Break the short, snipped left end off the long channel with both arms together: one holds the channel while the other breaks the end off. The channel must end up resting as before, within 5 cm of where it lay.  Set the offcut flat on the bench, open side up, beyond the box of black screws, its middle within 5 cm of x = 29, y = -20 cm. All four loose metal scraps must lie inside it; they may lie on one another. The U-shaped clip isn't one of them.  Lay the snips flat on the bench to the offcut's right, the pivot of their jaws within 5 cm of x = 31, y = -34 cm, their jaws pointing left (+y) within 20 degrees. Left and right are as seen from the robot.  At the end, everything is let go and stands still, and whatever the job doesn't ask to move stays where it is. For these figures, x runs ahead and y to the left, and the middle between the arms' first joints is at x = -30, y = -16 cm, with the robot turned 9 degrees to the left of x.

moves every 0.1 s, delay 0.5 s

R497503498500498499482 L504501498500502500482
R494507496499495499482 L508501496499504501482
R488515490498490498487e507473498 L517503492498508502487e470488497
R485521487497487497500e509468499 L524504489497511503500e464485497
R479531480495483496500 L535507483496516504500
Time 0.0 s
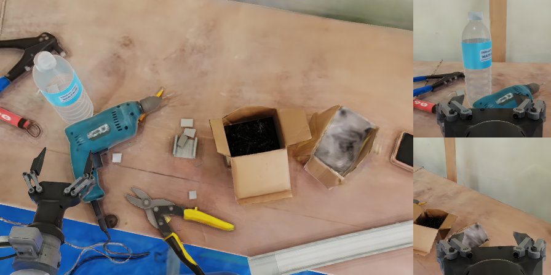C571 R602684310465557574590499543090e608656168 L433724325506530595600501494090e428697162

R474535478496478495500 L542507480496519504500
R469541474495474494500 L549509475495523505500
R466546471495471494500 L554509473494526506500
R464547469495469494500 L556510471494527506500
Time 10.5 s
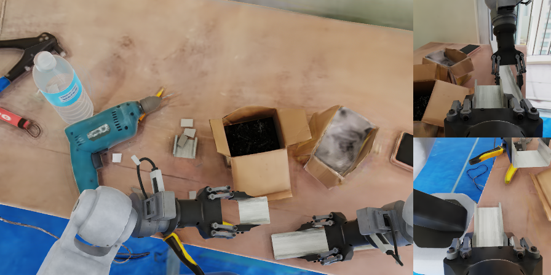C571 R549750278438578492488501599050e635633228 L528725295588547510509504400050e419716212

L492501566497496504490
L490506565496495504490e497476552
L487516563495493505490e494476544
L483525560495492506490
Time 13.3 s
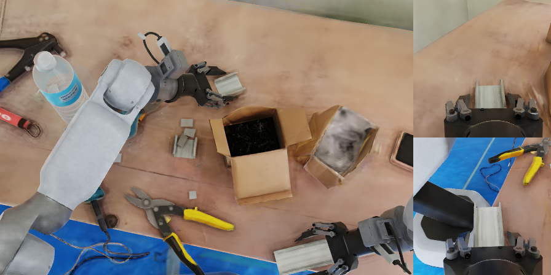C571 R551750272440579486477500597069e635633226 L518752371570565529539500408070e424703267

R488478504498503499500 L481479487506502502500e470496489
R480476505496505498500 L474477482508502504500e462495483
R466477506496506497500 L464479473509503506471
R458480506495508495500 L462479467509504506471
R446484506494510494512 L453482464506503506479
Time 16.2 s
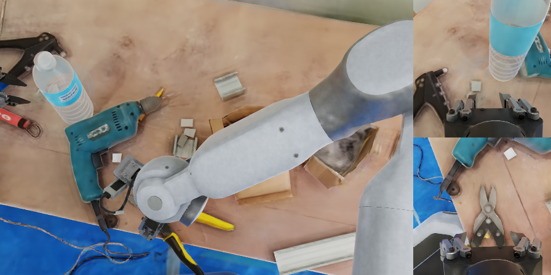C571 R480745294489599506554500584081e562623313 L405734359551584516530500404041e373669255

hold
hold
hold
R500504500 L502503501
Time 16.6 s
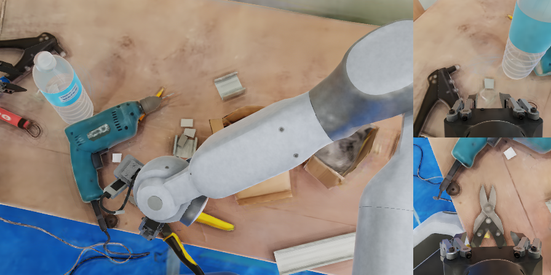C571 R480745294489599506554500584081e562623313 L402735364551585516531499405041e376667262

R500508500 L506507502500501501500
R501514500 L511515502
R500518500 L515520502500502502500e503500505
R500516499 L515522500499502502500e503499505
R500511499 L514521500499503502500
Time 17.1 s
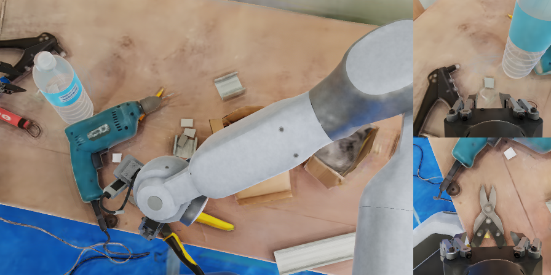C571 R480745294489599506554500584081e562623314 L402735364551585516531499405041e376667262

R500505500 L512516502
R500502500 L510513501499501501500
R499501499500500500460 L504508500
R500501499500500500460 L503503500e498494503
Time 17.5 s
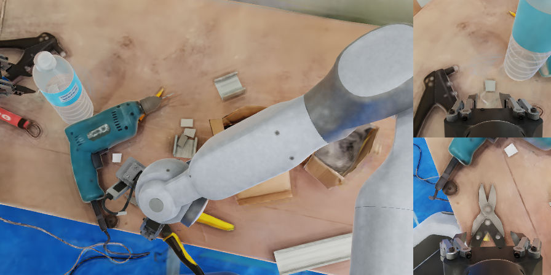C571 R480750295489599507554500584081e561626314 L406741366549586516530500405041e377668263

R500501500500500499460 Le497493501
R501501501500500499460 L498501499
R502501501500500499460
R502501501501500500460
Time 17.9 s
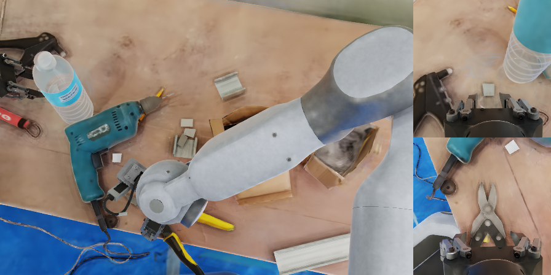C571 R480752295489599506554500584076e560628314 L410746366548586514528500404041e378668265

R502501501501500500460
R502501501
R502501501
R502501501
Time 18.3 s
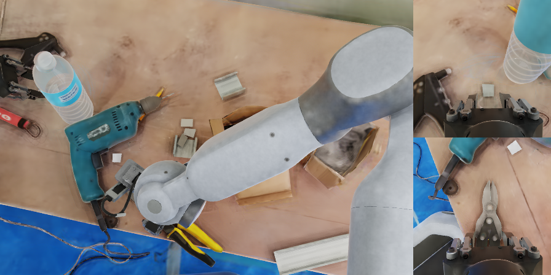C571 R479752294489599506554501584049e559628314 L410747366548587513528499404041e378667266

R502501501
R502501501
R502501501
R502501501
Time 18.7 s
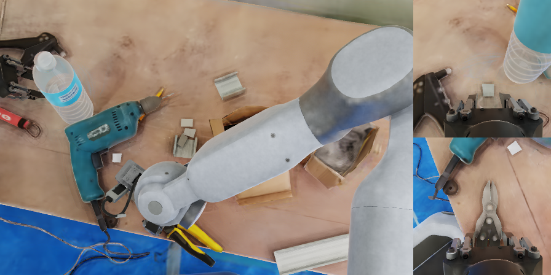C571 R479752294489599506554501584049e560628314 L410747366548587513528499404041e378667266

R502501501
R502498501 L502503501
R503495501 L504506501
R506484502 L507512501
R505474502500499501490 L507516501
R510461508500496502490 L506515500
R516453510500495502490 L503510500
R524447519502494502490e537444476 L500506499e499495502
R528446522502492503490e541442468 L499505499e498494502
R535448531503491502490 L497506496499501501460
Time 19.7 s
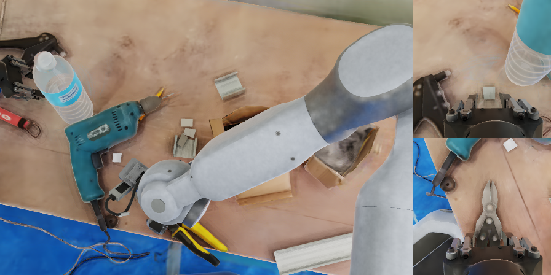C571 R482749295490599506554500584049e563624313 L412750367548586514528500404041e379668267

R536452534503491501490 L496506496499500501460
R538459542503491499490e499426451 L496506497499499501471
R540465549504491498490e500447458 L496505497499499501479
R542475555503492498490 L497505497499500501479
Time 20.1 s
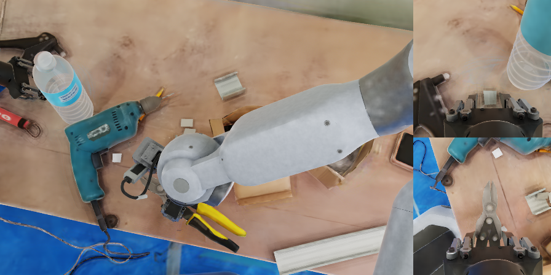C571 R491731300488599505547501588049e574608306 L415752368549586514528500404041e380668268

R540483556502492498490 L497505497499500501479
R539493557501492498490e495494497 L497505497
R536498558501491498490e481492504 L497505497
R541506558501490496490 L497505497e498495501
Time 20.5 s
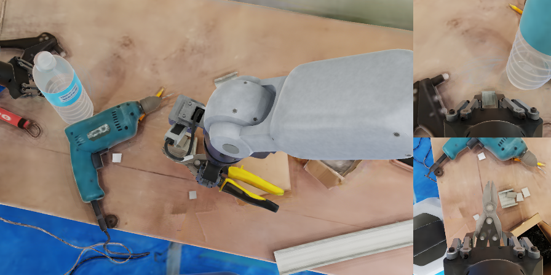C571 R506715313487599506533499594049e582583290 L415752368549586514527500404023e380668268

R540512557500491496490 L497505497e497494501
R540521552499492496490 L496505497
R538525551500492497490 L497505497
R538533543499494499490 L497505497
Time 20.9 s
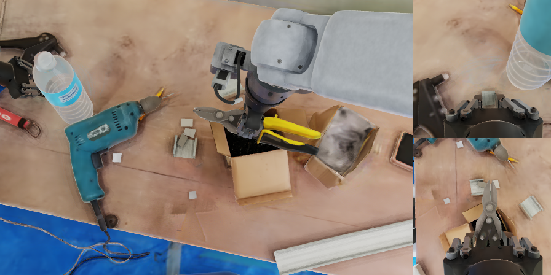C571 R522710334489599505520497598049e583579285 L415752368549586514527500404023e380667268

R538538538498496501490 L497505497
R537544529498498503490 L497505497
R536547524499500503490 L497505497
R528545514499502503490 L497505497
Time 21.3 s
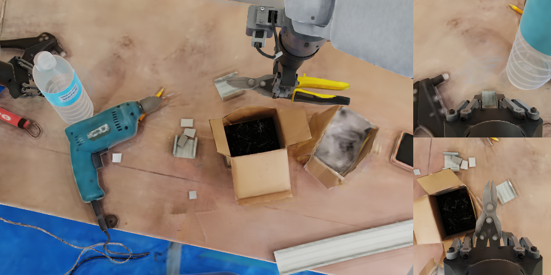C571 R539717355493600504505497600049e578584293 L415752368549586514527500404023e379666268

R520542509499502503490 L497505497
R510532506 L497505497
R503523504e506523504 L497505497
R497511504e505514501 L497505497e498495500
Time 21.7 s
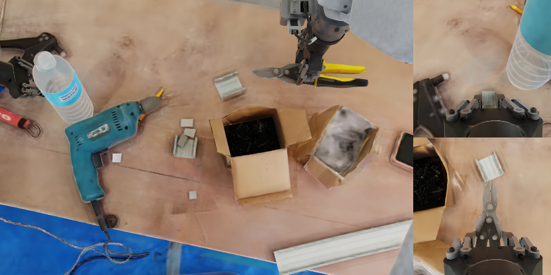C571 R554734368491600501499499600049e578600302 L415752368549586514527500404023e379666268

R496505503 L497505497e498494501
R496502501 L496505497
R497502499 L497505497
R497502499500500501534 L497505497
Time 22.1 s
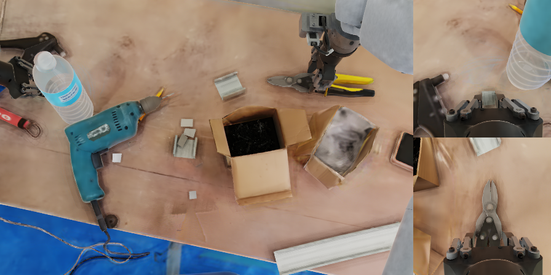C571 R563750371489599500501500600049e580613306 L415752368549586514527500404023e379666268

R497502499500500501534 L497505497
R497502498499500501530 L497505497
R496500498499499501512 L497505497
R497499500 L497505497
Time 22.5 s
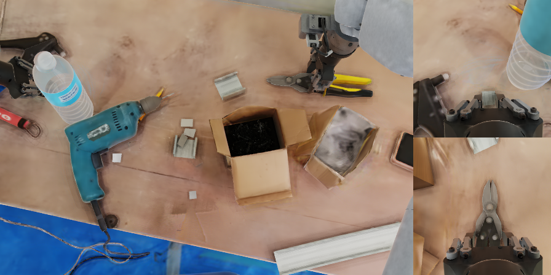C571 R563751372488599500502500600049e581616307 L415752368549586514527500404023e379664269

L497505497
L497505497
L497505497
L497505497
